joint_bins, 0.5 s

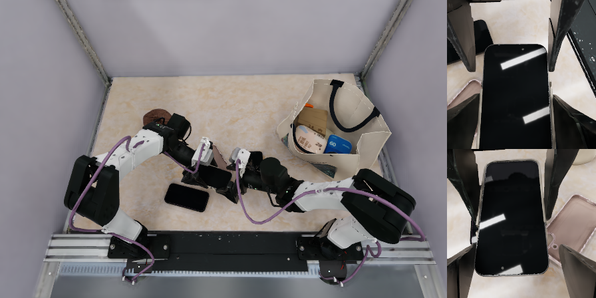R joints 52 83 24 46 -17 -1, 197 27 120, 33 92 -23, 93 -35 -8, 86. L joints -25 90 60 -51 60 80, 205 72 129, -31 -82 -48, -94 34 2, 75. Camera -163 -5 955, 49 4 -87, 1 -100 -4

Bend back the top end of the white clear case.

131 127 127 128 132 119 201 128 128 128 129 128 127 176
